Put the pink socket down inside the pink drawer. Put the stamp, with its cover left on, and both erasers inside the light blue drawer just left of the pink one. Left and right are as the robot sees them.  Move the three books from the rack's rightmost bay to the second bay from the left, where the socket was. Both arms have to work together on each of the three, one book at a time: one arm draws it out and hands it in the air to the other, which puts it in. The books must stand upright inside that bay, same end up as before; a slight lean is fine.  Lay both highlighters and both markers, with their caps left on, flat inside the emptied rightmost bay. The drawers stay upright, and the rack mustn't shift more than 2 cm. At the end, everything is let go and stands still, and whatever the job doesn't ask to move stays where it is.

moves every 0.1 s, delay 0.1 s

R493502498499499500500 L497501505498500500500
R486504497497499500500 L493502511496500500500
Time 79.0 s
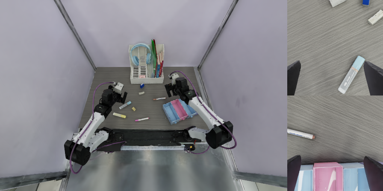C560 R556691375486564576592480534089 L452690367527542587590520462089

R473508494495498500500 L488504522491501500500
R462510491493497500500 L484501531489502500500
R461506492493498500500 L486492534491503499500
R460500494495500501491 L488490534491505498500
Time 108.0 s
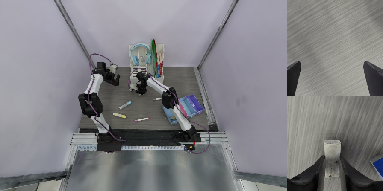C560 R490733389459591495474493596021 L434701403530580552587499450086

R532459480500499502490 L541503513500498500488
R534469480501499501490 L539504516501496500489
R539478475500499499490 L540501519502496500492
R529483485 L531497518503496500500
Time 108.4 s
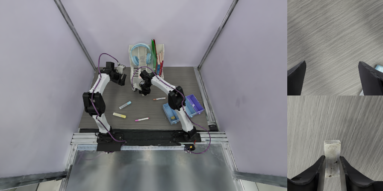C560 R499723380459591492473497596021 L448703404531582549586498448073

R526481488504499501490 L533495519503496499487
R527480488504499501490 L534495519503496499487
R535482480503499499490 L541497520503496500490
R528482487503499499490 L535499516503497500500
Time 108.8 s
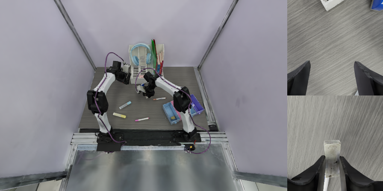C560 R507720372461592490472499596021 L459704407531581550586499449061

R529482487504499499490 L536500515502497500488
R532484484503499498490 L535500516502496500488
R541488476501499496490 L540499520503495499491
R533488483502499497490 L532501516502496500500
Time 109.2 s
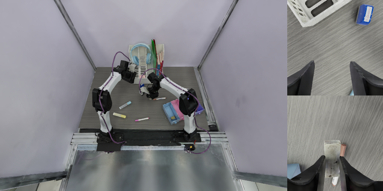C560 R514715366461592490470498595021 L470705410530581550586499449049

R534487483503499497490 L534504512501497500495
R537489481502499496490 L533505513502496500495
R544491474501499494490 L536506515502496500500
R536491481501499495490 L529506512501496500500
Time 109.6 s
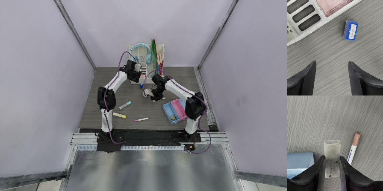C560 R521711361462592491469497595021 L480707412531581550586499448045

R537491480501499495490 L526509511501497499500
R538494478500499494490 L521512509501497499500
R544496472500499493490 L521514510502497500500
R537496478500499494490 L518510512503497500500
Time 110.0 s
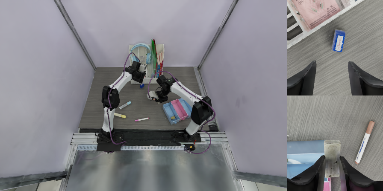C560 R531708353464593491468497595021 L489712413530582549586499449044

R538496477500499494490 L517510511503498499500
R539498476500499494490 L513510511504498499500
R543502472499499493490 L509510512504497498500
R542505472499499493490 L507511511504497499500
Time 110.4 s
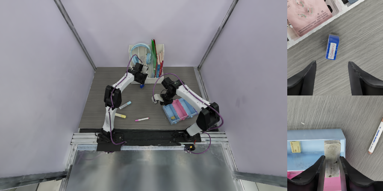C560 R538705347465593491467497594021 L493716413530582548586499449044

R536508476499498493490 L505515507502498500500
R531513480498498493490 L504517503
R525513486498499494490 L503516501
R520514491499499495490 L503513501
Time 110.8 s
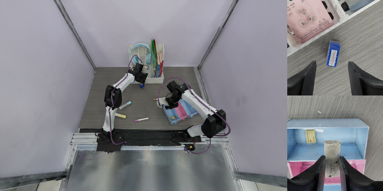C560 R548706339469594490466498594021 L494717416530580552586500450044

R516514494500500496490 L503511502
R514515495500499496490 L503510502
R512514498500500496490 L502510501
R511513500501500497490 L502509501
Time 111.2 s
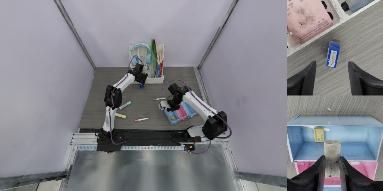C560 R551709336471595488465501594021 L494718416530580552586500450044

R509510502502500497490 L502508501
R508511503502500497490 L501506500
R507511503502500498490 L500504500
R507511503
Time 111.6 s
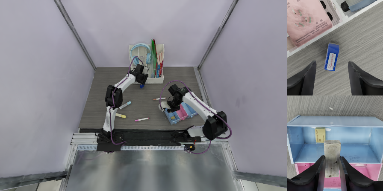C560 R551711335471595487465502594021 L495720416529580552587500450044

R508509503
R507506503 L500498500
R507504503
R507504502
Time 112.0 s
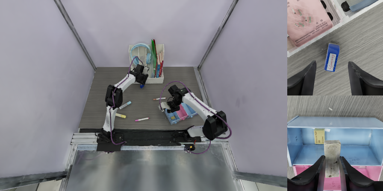C560 R551713335471595488464501593021 L495720416529580552587500451044

R507504502
R506504501
R504502501
R502501501
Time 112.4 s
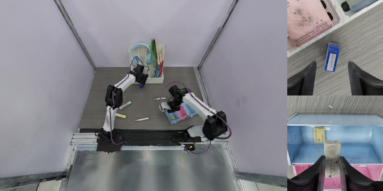C560 R553714336472595488465501594021 L495720416529580552587500451044

hold
hold
hold
hold
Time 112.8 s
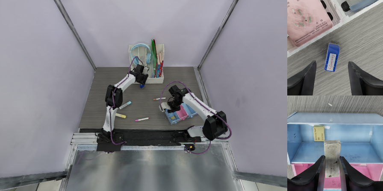C560 R553714336473596489465501594021 L494721416529581552587500451044

hold
R500503498500500499490 L499502500
R500505497501500498490 L498506499500502499500
R501514496 L497512499
R501521496502500497490 L497514500501503499500
R499528497 L499510503502503499500
R497530500 L501506505503503498500
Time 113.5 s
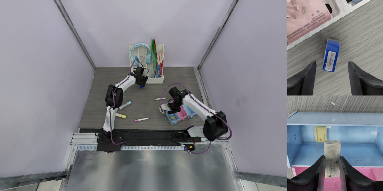C560 R555718334475596489464501593021 L493727414528582549587500451044

R496521503 L503500506504503498500
R495518505 L502504505503503498500
R495517504 L502506504503503498500
R496516502 L502504504502503498500
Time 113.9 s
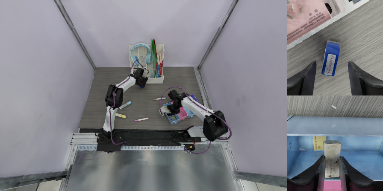C560 R555725335475597491463499593021 L494729414528582550587501450044

R497517500 L502504504502503499500
R497515500 L502502505502503499500
R497513499 L502503505502503499500
R498512498 L501503503
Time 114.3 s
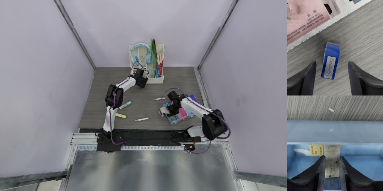C560 R554729335475597492463498593021 L494730414529581551587501450044

R497512499 L500504502
R497513499 L500503502
R498511498 L500502502
R498510498 L501502502
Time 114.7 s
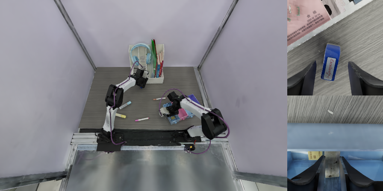C560 R554731335475597492463498593021 L494731415529580552587501450044

R498510498 L501502502
R498509497 L500502502
R498507496497501499490 L499503501
R498505497497501499490 L499503501
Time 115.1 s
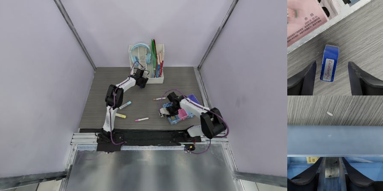C560 R554733335475597493463498593021 L494730415531580552585501448044

R498504497 L498503501
R498504497 L498502501
R498503497 L498501501
R498503497
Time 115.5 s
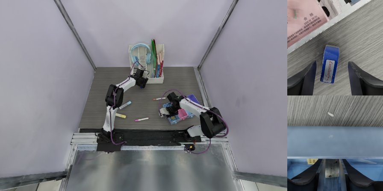C560 R554733335476597491463499593021 L494731415531580551585501448044

R498501498
hold
hold
hold
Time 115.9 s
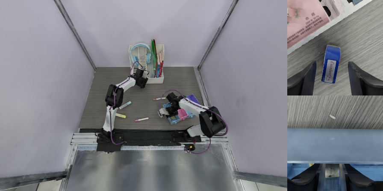C560 R554734335476597490464500593021 L494731415531580551585501448044

hold
hold
R499500501500500501514
R499500501500500501509
R499500501500500501508
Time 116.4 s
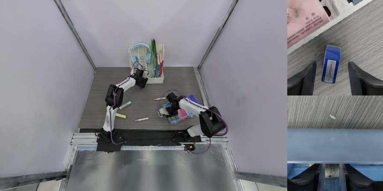C560 R554734334476597490464501593026 L494731415531580551585501448044

hold
hold
hold
hold
hold
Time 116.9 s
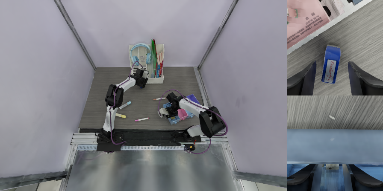C560 R554734335476597490464500593029 L494731415531580551585501448044

R501494500 L500499500500500500460
R501488500 L500499500500500500460
R501473501 L501499500500500500469
R500459502 L500499500500500500481
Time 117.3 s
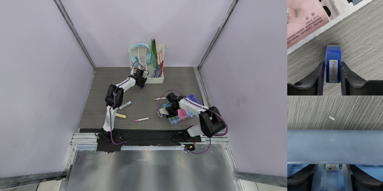C560 R553734335475596490464500593029 L494731415531580551585501448020

R501462500 L500499500500500500481
R505459497500501500500 L500499500500500500481
R509460493497502499500
R509467493497502499500
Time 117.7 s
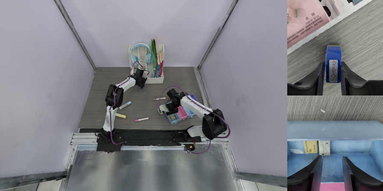C560 R552723337474596493465497593029 L494731415531580551585501448020

R512470501497506501500 L500493500
R517477503496510503500 L500487500
R523480511496515506500 L503474496
R524483517496518508500 L505460493500501500490
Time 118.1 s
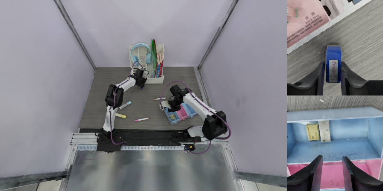C560 R555715340471596494473498596029 L494731415531581551585500448020

R522487517496517509500 L512456482500504500490
R519490516496515509500 L515455472500506500490
R512491512498511508500 L517458468501507500490
R510490511499510508500 L523460462501509499490
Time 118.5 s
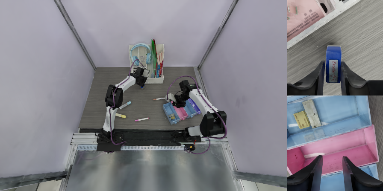C560 R563712346464593499493499600029 L494727413530582549585500447020

R510490511499510508500 L523466458501509499490
R512490514499512508500 L521476453499510501490
R513490515500513508500 L523481451498510501490
R512490515500513508500 L524480451498511501490
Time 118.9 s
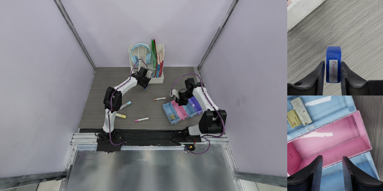C560 R568710351457590504508499600029 L503717402535581547579500439020

R512490515500513508500 L523479453498510501490
R512490518501514508500 L523477453499510501490
R512490519501515508500 L523477453499510501490
R512490519502515508500 L522478454499510501490
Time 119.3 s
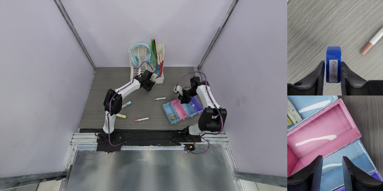C560 R573708356452587510521500598029 L512713391539582542573500431020

R512489520503515508500 L522479454498510502490
R513489522503516508500 L522479455498509502490
R513489522504516508500 L522478457499509502490
R513488524504516508500 L525472459500509501490
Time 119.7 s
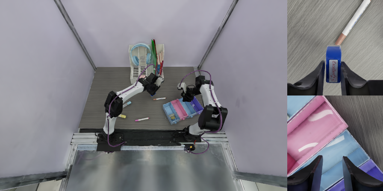C560 R577707360449584518535501594029 L520712378541584535564500424020

R513488524505516508500 L527467462501508499490
R513488524505516508500 L527466464501508499490
R514488525506516508500 L527470464501507500490
R515488525506516507500 L527475463500507501490
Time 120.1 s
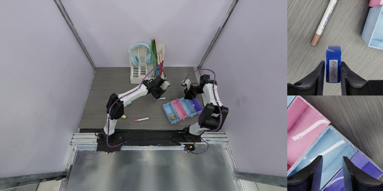C560 R582705366447580529549502587029 L530706367545584530555500417020

R515488526506516507500 L527481464499507502490
R516487527507516507500 L528489465498507503490
R516487528507517507500 L528496466497507505490
R516487527508516507500 L525499468498506506490
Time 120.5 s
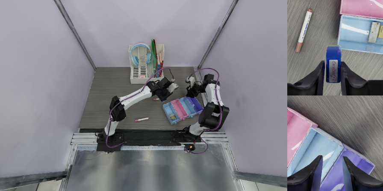C560 R587704371448576539562502578029 L541698357550583526547499412020

R517487528508517506500 L524503472498506506490
R517488527508517506500 L521506476498506505490
R516490525508516506500 L518508482498505505490
R511492520506512505500 L509508488499503505490
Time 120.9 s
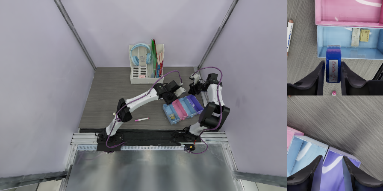C560 R592702378452571551574501568029 L551698350550584521540499408020

R510495517505510504500 L505510491499502504490
R509497514504509504500 L501512493499502504490
R510499513504509504500 L502511494500502502490
R509500512504509503500 L503513495500502502490
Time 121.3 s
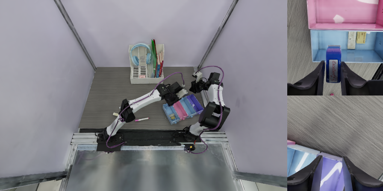C560 R595700382455567559580500560029 L553700348549585519538499408020

R508501511504508503500 L504515495500502502490
R506500509503506502500 L505513496500502502490
R507499509503506502500 L505514496
R507499509504506502500 L504516496
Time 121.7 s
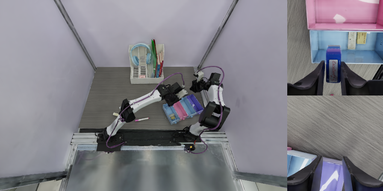C560 R596700384457565563583501555029 L553702348548586519538499407020

R508500508503506501500 L503515496
R506501506503505501500 L503512495
R504500505502503500500 L503508495
R504500504502503500500 L503502496
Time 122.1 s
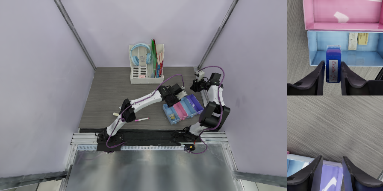C560 R598700386459563565585502552029 L553705348547586518538499407020

R504500503 L503502496
R504500503 L502502495
R503500502 L502502495
R502500501 L501502495
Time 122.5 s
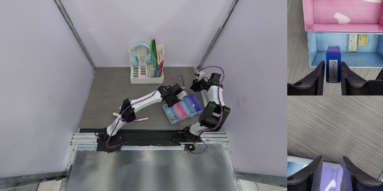C560 R598700387459562567586502551029 L554706348547586518538499407020

L501500497
hold
L500496502
L499496502
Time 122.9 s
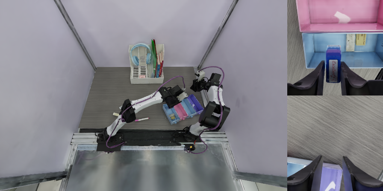C560 R598700387460562567586502550029 L554707347547587518536499407020

L499496502
L499496501
L499496501
L499496501
L499496501
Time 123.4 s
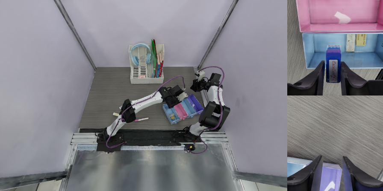C560 R598700387460562567587501550029 L554707347547587518536500407020

L499496501
L498499503501499498490
L497502504501499497490
L497512504502499496490
L500517504502499495490
L503523506502499495490
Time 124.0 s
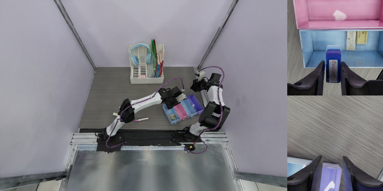C560 R598700387460562567587501550029 L553710346546587517536500407020

L506525507502499495490
L507516508502499495490
L506514508502499496490
L506511508502499496490
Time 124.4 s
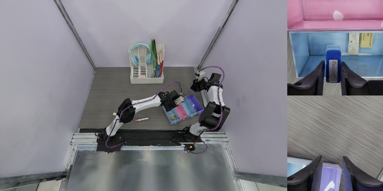C560 R598700387460562568587501550029 L552719345547587517536500407020

L504511507502499497490
L502514506
L501513506
L502510505
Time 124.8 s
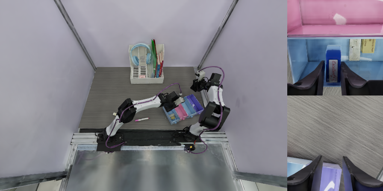C560 R598700387460562568587501550029 L553723346549585519536500407020

L501511505
L500511505
L500513504
L499513504
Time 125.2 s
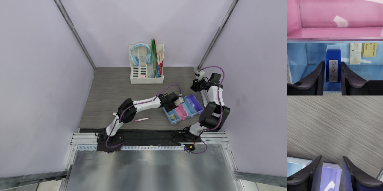C560 R598700387460562568587501550029 L553725346550584519536500407020

L499513504
L499514504
L498514503
L498512503
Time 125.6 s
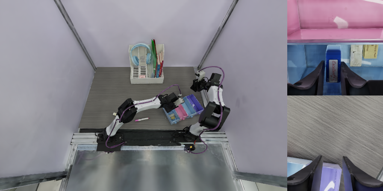C560 R598700387460562568587501550029 L554726346551584519536500407020

L499509504
L499509504
L498509504
L498509504
L498509503
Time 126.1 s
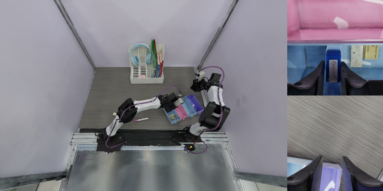C560 R598700387460562567587501550029 L554727346551584520536500407020

L498509502
L498509500
L499508499
L499508499
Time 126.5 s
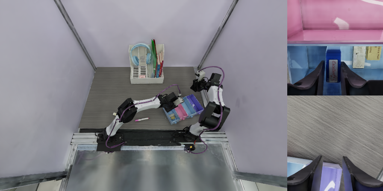C560 R598700387460562567587501550029 L553727347551584520537500407020

L499507499
L499504499
hold
hold
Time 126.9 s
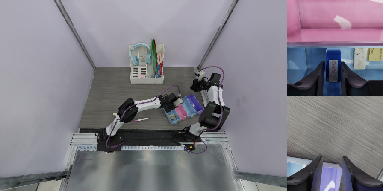C560 R598700387460562567587501550029 L553729347550585519536500407020

hold
L500499500500500499514
L500499500500500499510
L500499500500500499509
L501496500
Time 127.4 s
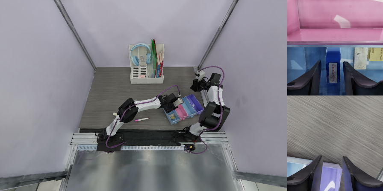C560 R598700387460562567587501550029 L553730347549585519536500407030

L501496501
L501496501
L500496500
L500496500
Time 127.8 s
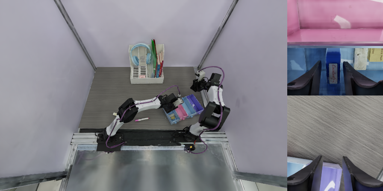C560 R598700387460562567587501550029 L553730347550585519536500407030

L500491500
L500485500
R494499499 L501470500
R487498498 L501455500
R488497498 L502455501
R477492500 L499449502
R466488502 L493450501501500498500
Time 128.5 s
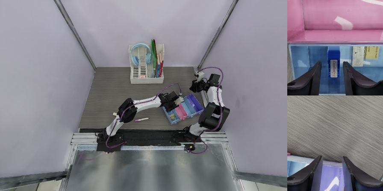C560 R597701385460563566587502550029 L554724348550584520536500407030

R464489502 L490452500
R462488504 L486450505502502495500
R464487508503503499500 L482450509503503492500
R462488509502504499500 L478453510504504490500
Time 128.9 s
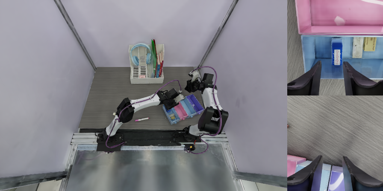C560 R584699384458564565585502552029 L552715349551584521537500407030

R458488512502504500500 L472461512504505488500
R459487514503505500500 L474467513504506486500
R460487516503505500500 L476470513505508484500
R460486518504505500500 L479469515505508482500
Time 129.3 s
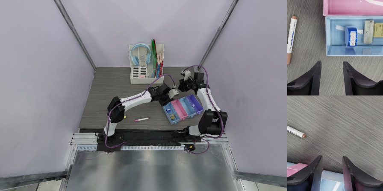C560 R570698385457565563584503554029 L541706354557579522536500407030

R460484521505505500500 L481467515506509481500
R460482524505506500500 L483465514506510480500
R459481529506506500500 L482465514506510480500
R458481532506506500500 L481466513506510480500
